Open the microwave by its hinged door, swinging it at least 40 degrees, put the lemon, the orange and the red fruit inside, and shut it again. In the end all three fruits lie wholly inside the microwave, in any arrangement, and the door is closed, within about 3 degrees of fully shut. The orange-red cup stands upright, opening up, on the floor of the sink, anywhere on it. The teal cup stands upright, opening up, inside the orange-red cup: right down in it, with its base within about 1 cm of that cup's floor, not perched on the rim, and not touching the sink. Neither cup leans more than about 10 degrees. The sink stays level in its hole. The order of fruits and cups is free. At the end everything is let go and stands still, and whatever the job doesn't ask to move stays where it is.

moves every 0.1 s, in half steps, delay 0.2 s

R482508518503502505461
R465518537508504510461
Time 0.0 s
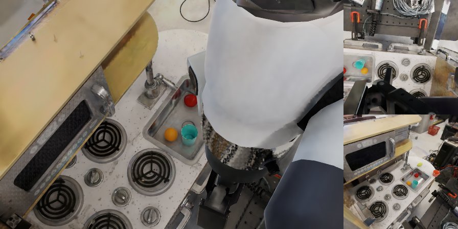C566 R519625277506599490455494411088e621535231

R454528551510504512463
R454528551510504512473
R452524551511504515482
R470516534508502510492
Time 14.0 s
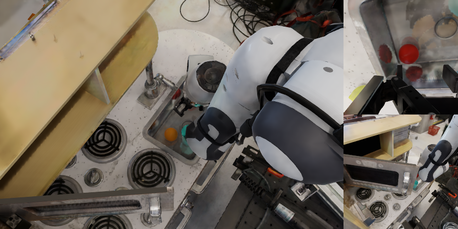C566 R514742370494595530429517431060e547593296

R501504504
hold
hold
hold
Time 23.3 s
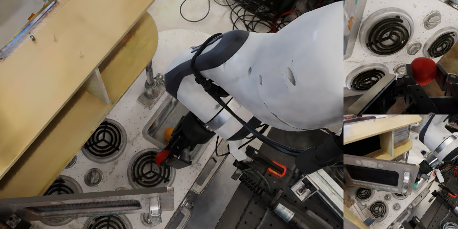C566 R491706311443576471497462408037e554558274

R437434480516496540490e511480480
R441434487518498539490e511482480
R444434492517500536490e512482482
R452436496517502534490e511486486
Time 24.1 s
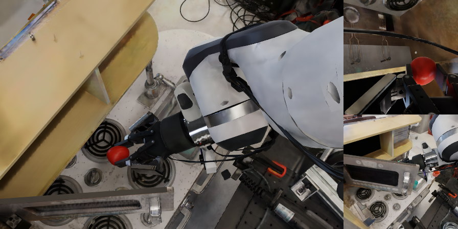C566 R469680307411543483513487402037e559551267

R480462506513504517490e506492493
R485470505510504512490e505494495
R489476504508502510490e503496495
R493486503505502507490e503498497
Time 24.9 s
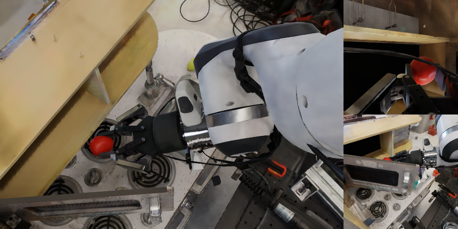C566 R464670308405531491510500400037e560549265

hold
R475504501
R451508498
R430514493
R426516492
R429514495e455530480
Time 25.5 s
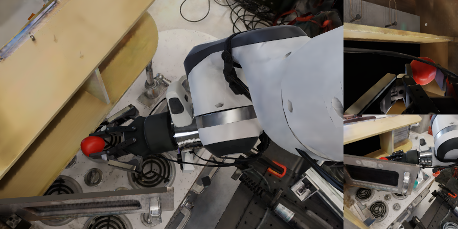C566 R455671307405530490510500401037e556552264

R429514497e454532478
R428514494
R431512497
R458508503
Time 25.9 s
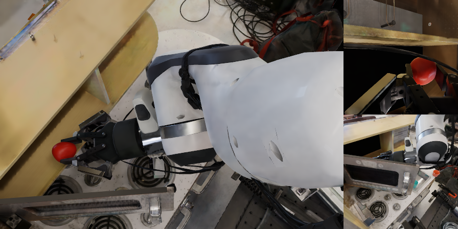C566 R441674305405530490510500401037e548557262

R467508499
R470508497e476520480
R464510496e473524476
R468512495
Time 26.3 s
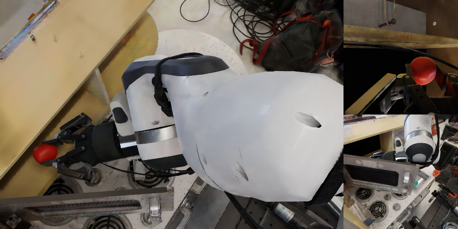C566 R433676306405530491510500400037e544562261

R484504500
R490502508
R489504502
R484508499e485514482
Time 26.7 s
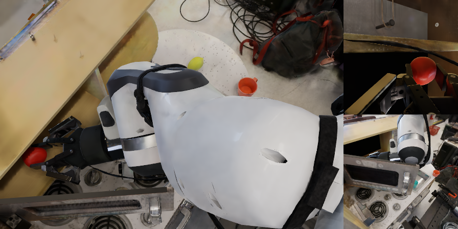C566 R429677305405530491510500400037e540566258

R484510499e484516480
R484506497
R486504499
R493502505
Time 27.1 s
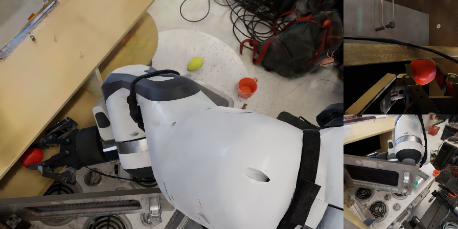C566 R425679304405530490510500401037e538568256

R498500502
R500500500500500498516
R500498500500500498516
R500498500500500498516
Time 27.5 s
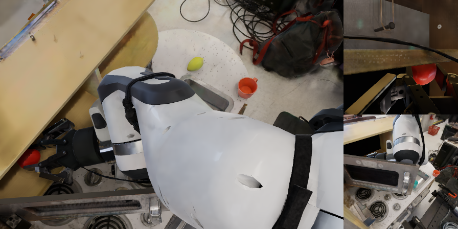C566 R425679305405531491510500400037e537569256

R500498500500500500510e497502487
Re495502487
hold
hold
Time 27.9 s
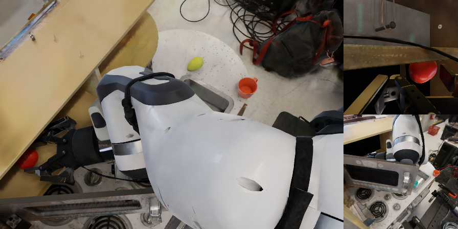C566 R425679305405531491510500400053e537569255

hold
hold
hold
hold
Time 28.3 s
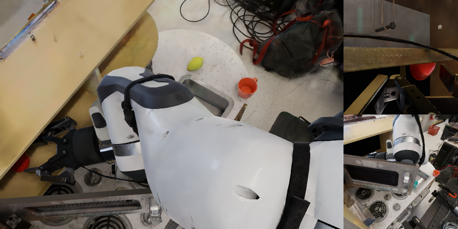C566 R425679305405531491510500400053e538568255

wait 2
R520488502
R540476503
R565470504
R573474504
R571484503
R569486503e526470493
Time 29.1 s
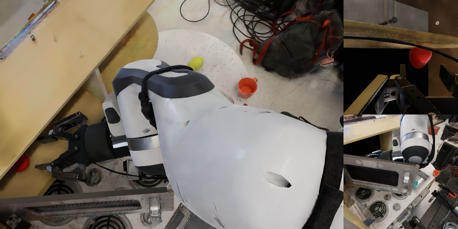C566 R435675306405531491509500400053e542562254

R571488503e526472491
R573490502
R545494500
R545500510499498496513
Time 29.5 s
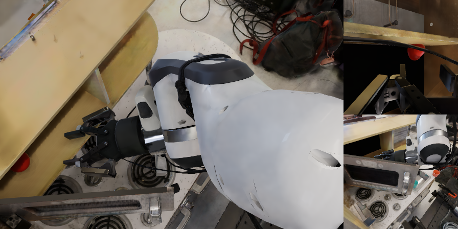C566 R449673307405531491509500400053e547557254

R554512514498498489513
R573512520498500489510
R545500510e509490496
R534516512498498491500e495502493
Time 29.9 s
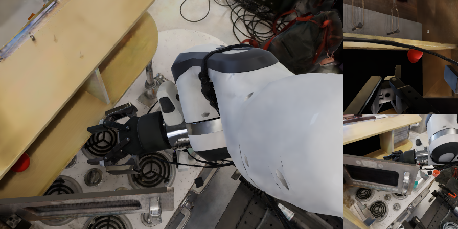C566 R461674311407536491509499400066e549554255

R536536520498498481500
R551544536497500477500
R529520525496500489500
R522528521497498487500
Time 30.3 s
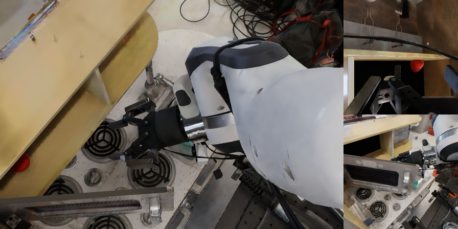C566 R469679316411545491509497400066e549555255

R527546528496498481500
R536556541495500474500
R521530525497500485500
R520530523497498485500
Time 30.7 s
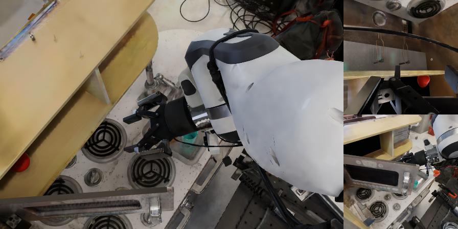C566 R475687321417555489509494401066e547558257

R528540529496498479500
R538556541497500475500
R519532525497500485500
R520530523497500485500
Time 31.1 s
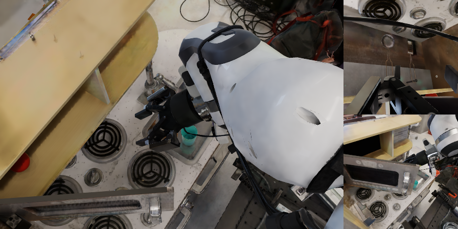C566 R481695328425566488508491401066e543562259

R528538531496498481500
R538556543495498474500
R521536525497500485500
R519530525497500485500
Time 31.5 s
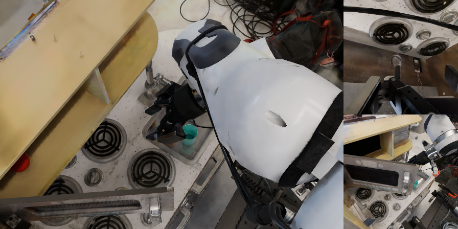C566 R487704333435575486507488401066e540567261

R528538529498500481500
R538554541495500474500
R521536525497500485500
R521530525497500485500
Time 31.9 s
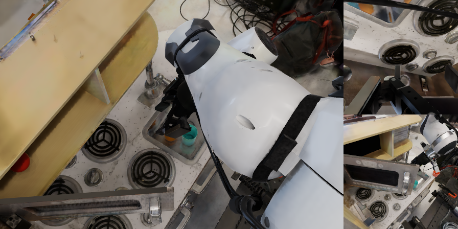C566 R492712340445582485505486401066e536574264

R528536531496500481500
R540556542495500474500
R519538527497500485500
R516534522497498487500
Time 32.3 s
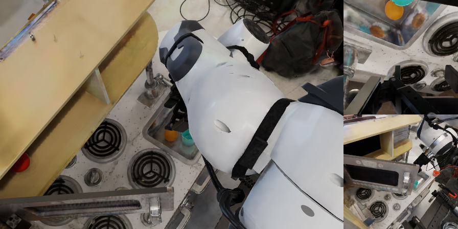C566 R498720346456589484503483401066e533582267

R522540523498500483500
R530556531496500479500
R520542523497500485500
R504530511497500493500
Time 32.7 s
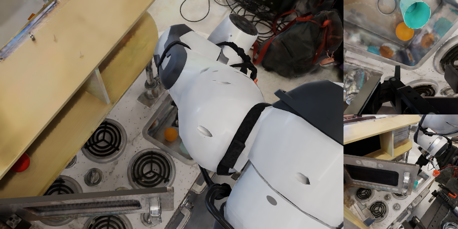C566 R503729350467593482501482402066e531591270

R501528504499500496500
R502536502
R499530504499500496500
R497520503
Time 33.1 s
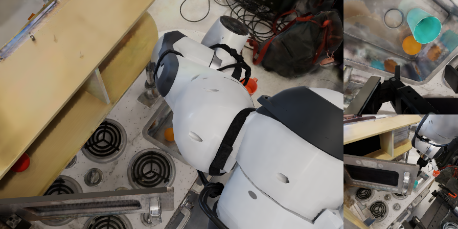C566 R504735352471594481501481402066e530597272

R501516504
R502516502498500498500
R501516504
R500518502501502496500
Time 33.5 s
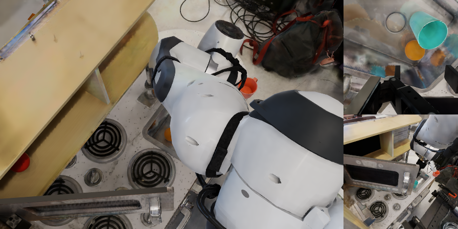C566 R504738352472594481500480402066e529601273

R502514502
R500508502
hold
hold
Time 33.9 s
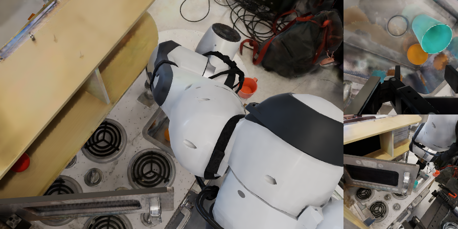C566 R504740352474595481500480402066e529604273

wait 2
R493526496
R486548491
R484560490
R485550493
R485538495
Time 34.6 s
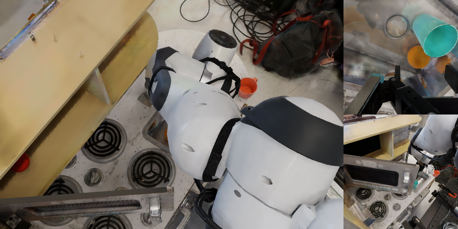C566 R502748350474595481499480402066e529608274

R487540495
R491540496
R491534496
R494516499498500502460
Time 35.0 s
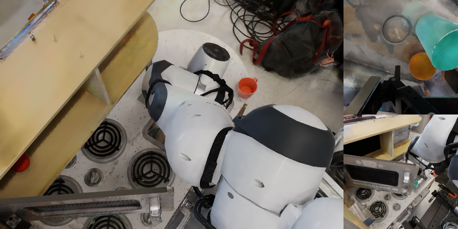C566 R499756349474595481499480402066e529614275

R496502501498500502460
R500496502500500500460
R500498500500498500460
R500498498500498498460e503490507
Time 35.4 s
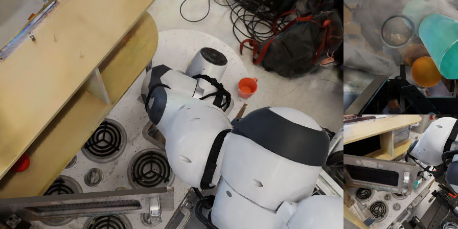C566 R498758349473594481499480402044e529617276

R500498498500500500465
R505480503500500500465
R513462507500500500465
R518434510
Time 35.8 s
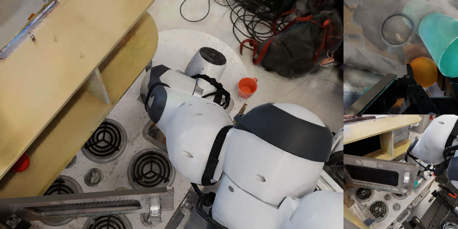C566 R499758349473595481500480402035e530614276

R520420513
R522420511
R521430509
R514462503
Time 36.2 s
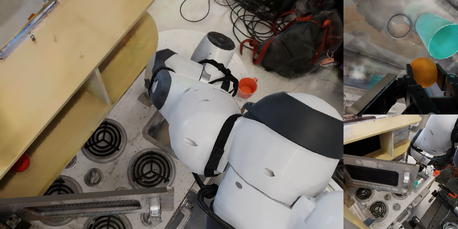C566 R502743353473594481499480402035e530606275

R505490497
R501506496
R500504498
hold
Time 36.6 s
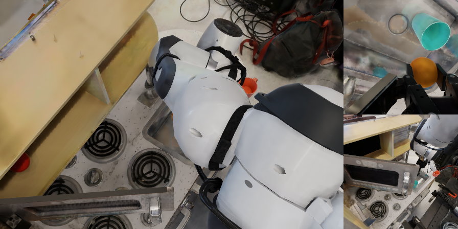C566 R504738353474594480499480402035e530600275

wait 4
R488480489502500509490
R478462477505502515490
R464432459507506524490
R458420448508506528490
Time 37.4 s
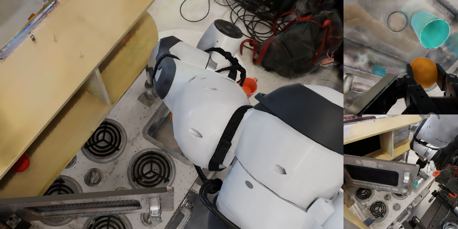C566 R501735352468593482500481402035e531595273

R453412443509508533490
R457412443509508535490
R457414445511508535490
R456414447511508535490
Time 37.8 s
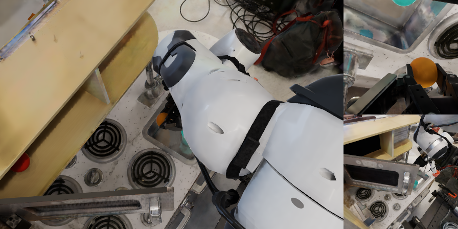C566 R491717341447584489499487401035e535578266

R455414445509508533490
R455412445509508533490
R454412447509508533490
R457414445511508535490
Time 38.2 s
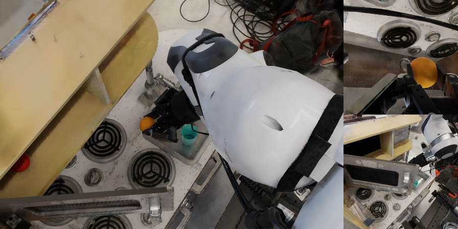C566 R481698330428569498496493400035e543563259

R452414447509506535490
R448416450509508533490
R442438465507506524490
R440462475506504518490
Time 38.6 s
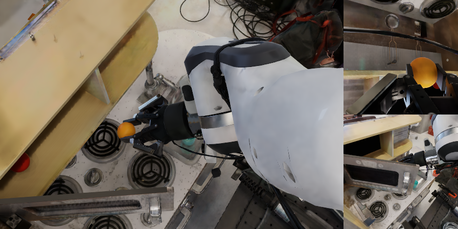C566 R470680319413549506492497400035e550553254

R440474485505504515490
R462482494504504509490
R457496499501502504490
R441502506e463530482
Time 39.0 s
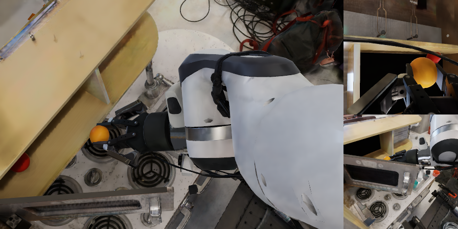C566 R459673315409539509490500401035e551552251

R421506505501500504490e451542479
R451508501
R455506509
R448506515
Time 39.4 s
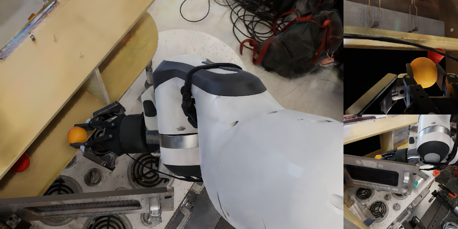C566 R447674314408538509490500400035e545557248

R422514511
R450516505
R457512509
R452512512
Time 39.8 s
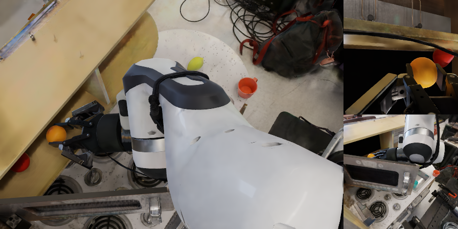C566 R436676316408538509490500400035e540563247

R439522509
R447528507
R476514507
R494502507
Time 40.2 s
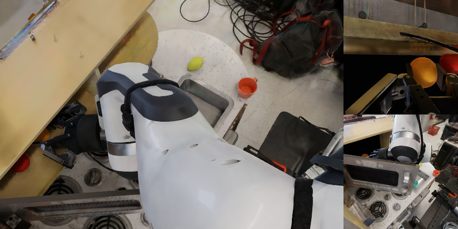C566 R426679317408538509490500401035e535569248

R502500502500502500514
R500500500500502500513
R523486497500500500513
R546474496500500500507
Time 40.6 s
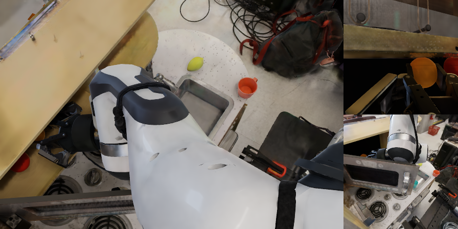C566 R426680318408538510489500401041e535570248

R569470493
R572478489
R572486487
R546488494
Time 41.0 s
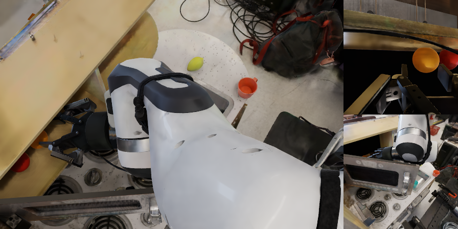C566 R437675317408538511489500401048e540563248

R546488494
R555494492
R572492489
R555486494
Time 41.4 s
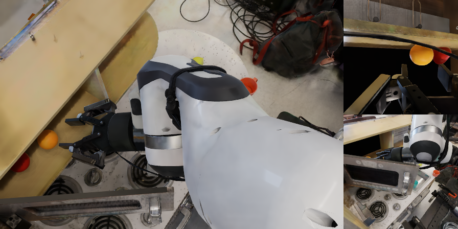C566 R448674315408538510489500401048e546557248

R540490494500498502533
R534496495500498500533
R538496496500500500531
R529492496500500500522e511488488
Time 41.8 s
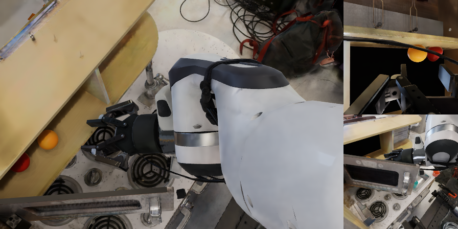C566 R458672314408538510489500401060e551552248

R522494495500500500513e505494485
R517498496
R515500499
R516494501
